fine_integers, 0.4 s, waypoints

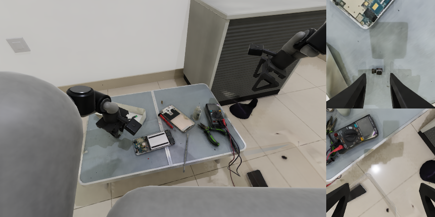R 561 -283 176, 15 35 -92, 92 -39 1, 89. L 426 240 30, -1 0 -100, -89 46 1, 31. Base. Camera 63 60 543, 69 1 -72, 1 -100 0
56106,-28294,17612,-24102,-15960,-4829,8900,42599,24030,2990,16238,-26820,-44,3067,0,0,0

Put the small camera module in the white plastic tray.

56133,-28300,17642,-24103,-15956,-4843,8903,42611,23901,1185,16240,-26829,-30,3162,-12,-2,4
